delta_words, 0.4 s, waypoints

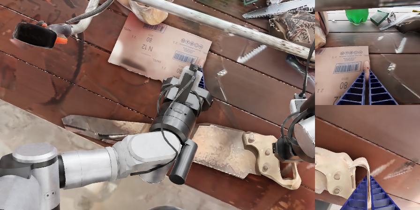R 313 1090 140, 0 100 0, 100 0 3, 8. L 101 1106 359, 36 40 84, 92 0 -40, 9. Camera 1115, 0 97 24, 100 0 0

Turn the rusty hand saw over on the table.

R right 0 tipaway 0 close 8 L left 4 up 2 near 13 cw 1 tipright 1 close 9
